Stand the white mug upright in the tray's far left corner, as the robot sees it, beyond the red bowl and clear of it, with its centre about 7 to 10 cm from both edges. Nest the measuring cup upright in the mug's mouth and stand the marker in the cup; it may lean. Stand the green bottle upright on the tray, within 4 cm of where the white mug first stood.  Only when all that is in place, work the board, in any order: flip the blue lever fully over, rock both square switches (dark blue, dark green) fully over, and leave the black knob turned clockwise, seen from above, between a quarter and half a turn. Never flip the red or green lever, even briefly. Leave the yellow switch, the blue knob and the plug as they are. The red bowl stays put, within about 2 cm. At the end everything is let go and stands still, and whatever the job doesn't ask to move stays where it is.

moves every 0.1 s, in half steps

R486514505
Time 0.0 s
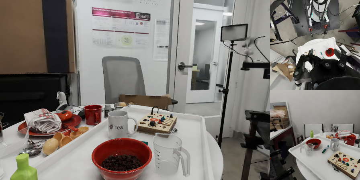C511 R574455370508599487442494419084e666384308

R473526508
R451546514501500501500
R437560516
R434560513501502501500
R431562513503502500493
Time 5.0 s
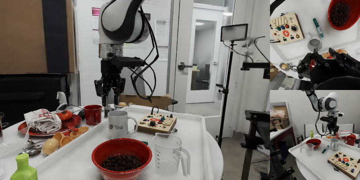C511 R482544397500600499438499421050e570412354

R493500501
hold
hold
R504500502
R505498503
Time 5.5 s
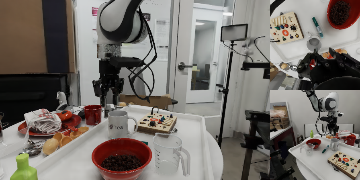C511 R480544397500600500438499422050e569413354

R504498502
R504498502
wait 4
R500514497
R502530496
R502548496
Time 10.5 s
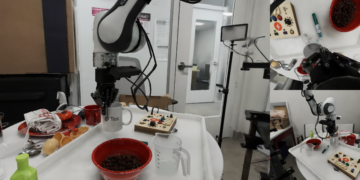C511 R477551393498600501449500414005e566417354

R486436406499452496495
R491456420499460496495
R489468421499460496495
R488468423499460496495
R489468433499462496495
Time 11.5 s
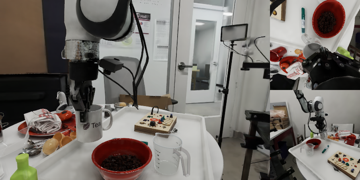C511 R467545360499600499496499400005e565413345

R471462437502462496495
R471464440500464497495
R472468450501468499495
R474472459501470499495
R475476466501474499495
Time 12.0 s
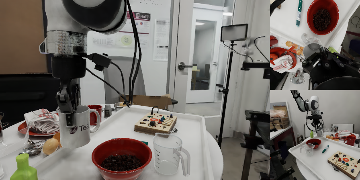C511 R463542347499600500514500401005e564413341

R479480476500480497495
R480482483500482497495
R481482487500484497495
R482482489500486497495
R482480489501486499495
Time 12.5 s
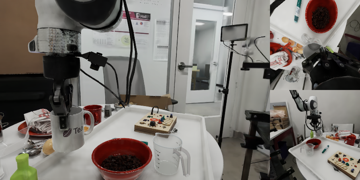C511 R461542343499600499522500402005e563414340

R481480487501486499495
R481480487501486499495
R484480490500488497495
R486480496500490497495
R489482502500492497495
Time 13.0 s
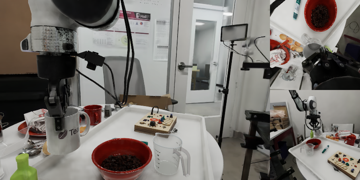C511 R460542340500600499526500403005e563415339

R490482506501494499495
R490482506
R491484505
R494488502
R497494503
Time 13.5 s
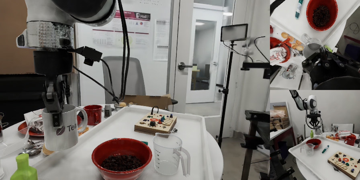C511 R459540340500600500528500404005e563415339

hold
hold
hold
hold
hold
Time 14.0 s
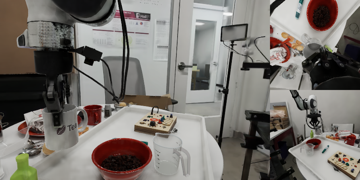C511 R459540341500600500528500404005e563415339

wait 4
R494510500
R487520501
R484534500
R484544500
R486550499
R487552501
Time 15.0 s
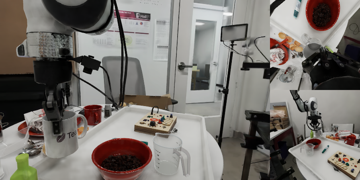C511 R458545341502600500528499404005e560419340

R489550499
R493550501
R496548501
R500544503
R498532504
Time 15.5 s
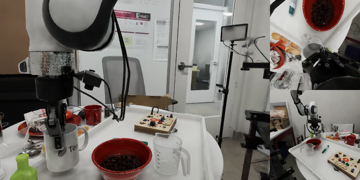C511 R459554340502600499529498404005e558424340

R500526506
R500524506
R500522506
R501518504
R501518504
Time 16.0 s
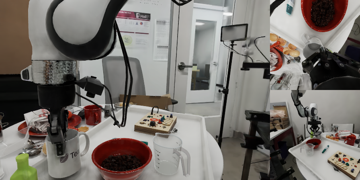C511 R460558340502600499529498404005e557426341

R504518504
R504520504
R505520506
R504516504
R504510504
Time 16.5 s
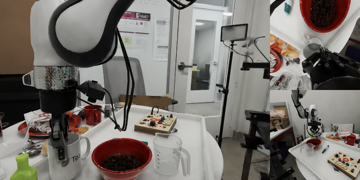C511 R460561340502600499529498404005e557427341

R503506503
R503504503
R503504503
R503504503
R503504503
R505504503
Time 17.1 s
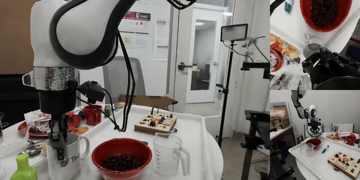C511 R460561340500600499529499404005e557427340

R507502502
R507502502
R507502502
R507502502
R507502502
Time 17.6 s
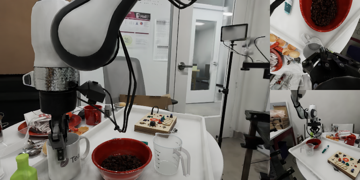C511 R460561340499600500528500404005e557427340

R507502502
R507502502
R507502502
R506502500
R504502502
R503502500
hold
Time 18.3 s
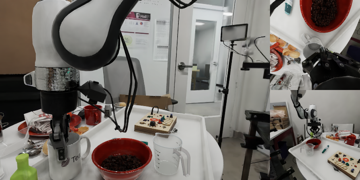C511 R460561341499600500528501404005e557427340

R503502500499500499540
R503502500499500499540
R503502500499500499539
R495496497497500500531
R489492494499500501521
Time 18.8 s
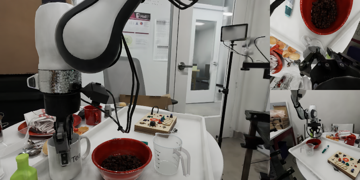C511 R462562341501600501528500404038e557427340

R489492494499500501513
R489492494
R489492494
R493496495
R497498497
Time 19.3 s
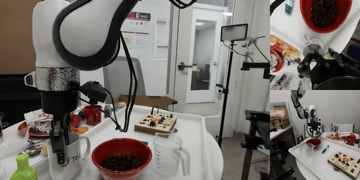C511 R461561341500600500528500404046e557427340

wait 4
R500484500
R500464500
R503434500500504500500
R506408500499508499500
R539394511497520500500
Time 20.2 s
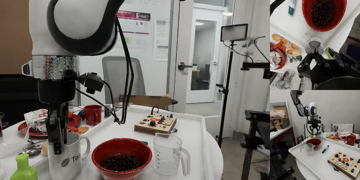C511 R459553341500600500526500403046e559422340

R573392519497532500500
R603422526497534500500
R622452529497532500500
R624476529497530500500
R622490529497528503500
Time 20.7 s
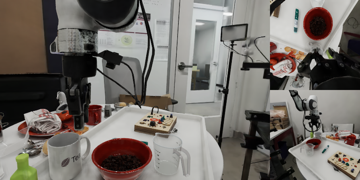C511 R473542346501600497507497400046e568407341

R617494530498528504500
R612492530498528504500
R612488530501528504500
R610486531501528504500
R607484531501526504500
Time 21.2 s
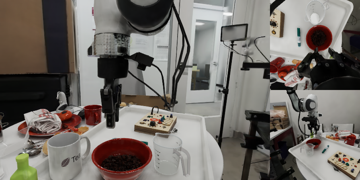C511 R490543351501600494492495400046e576400343

R607484531500526506496
R606484532500528506500
R604484533502528506500
R604484533502528506500
R604484530502528506500
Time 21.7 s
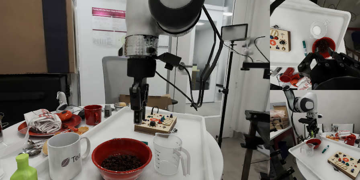C511 R509543357500600493475493404042e585392344

R604484530501528504500
R596488530501526504500
R585492529502524506500
R569494524502520506500
R558494521502516506500
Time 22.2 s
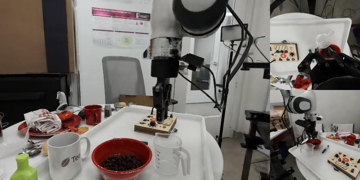C511 R524543361499600491461492408042e591388345

R546494516502514506500
R532498512502510506500
R522502510502508506500
R515506508502506506500
R512508508502506506500
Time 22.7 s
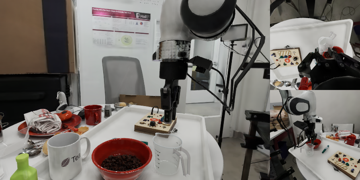C511 R530545363499600491454491411042e593387345

R509512508502504506500
R508514506502504506500
R505514506502504506500
R502512506504502504500
R500508506
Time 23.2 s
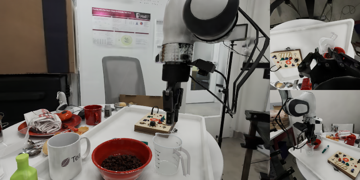C511 R532546363498600491452491412042e593388346

R498504504
R498504504
R497502505
R500504503
R500502503
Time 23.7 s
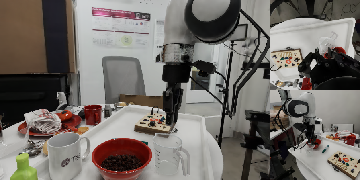C511 R531547364496600492452491412042e592388346

hold
hold
hold
hold
hold
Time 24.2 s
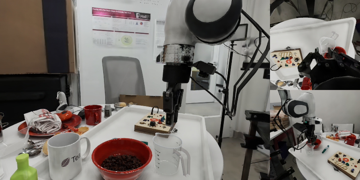C511 R531547364496600493453492412042e592388346

R501512501
R501526499
R501540499
R501548499
R500540500
R496536501
